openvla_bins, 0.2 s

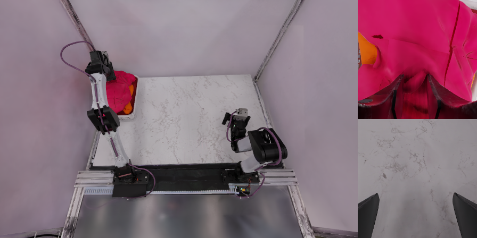R 344 -14 1025, 19 -74 64, 98 17 -10, 87. L -418 -254 1010, -14 -23 96, 97 -22 9, 25. Camera 972, -3 -49 -87

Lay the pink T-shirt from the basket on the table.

128 128 128 128 128 128 255 131 121 106 136 128 131 0
